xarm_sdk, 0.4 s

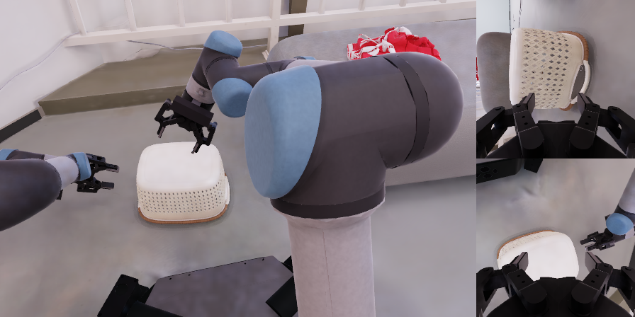R 650 51 335, 1 45 -89, 37 83 42, 85. L 772 268 118, -1 -91 -42, -8 42 -90, 62. Camera -55 41 965, 69 -14 -71, -20 -98 0
right.set_servo_cartesian([649.9, 51.3, 334.7, 155.0, -9.2, 160.1])
right.set_gripper_position(846)
left.set_servo_cartesian([771.8, 268.3, 118.5, -115.0, -4.3, -178.4])
left.set_gripper_position(624)

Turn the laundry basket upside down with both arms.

right.set_servo_cartesian([649.9, 51.4, 334.7, 155.0, -9.2, 160.2])
right.set_gripper_position(848)
left.set_servo_cartesian([771.9, 278.8, 143.3, -115.0, -4.3, -178.4])
left.set_gripper_position(846)
